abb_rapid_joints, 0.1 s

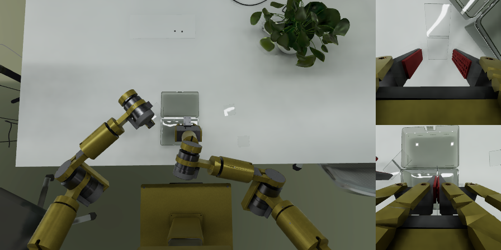R joints -47 113 -159 73 16 -100 -105, 501 -7 95, 32 5 -95, -1 -100 -6, 1. L joints -142 -102 144 -55 -35 96 0, 546 167 41, -1 -1 -100, -77 -64 1, 58. Camera 323 -14 1356, 14 0 -99, -1 -100 0
T_ROB_R: MoveAbsJ [-47.1,113.5,-158.8,73.2,16.2,-100.4,-104.7], vmax, fine, tool0;
T_ROB_R: g_MoveTo 0.8;
T_ROB_L: MoveAbsJ [-142.2,-101.5,143.9,-54.7,-35.2,96.4,-0.1], vmax, fine, tool0;
T_ROB_L: g_MoveTo 57.9;

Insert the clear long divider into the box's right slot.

T_ROB_R: MoveAbsJ [-47.4,113.4,-158.9,73.2,16.1,-100.1,-104.7], vmax, fine, tool0;
T_ROB_R: g_MoveTo 0.0;
T_ROB_L: g_MoveTo 60.4;
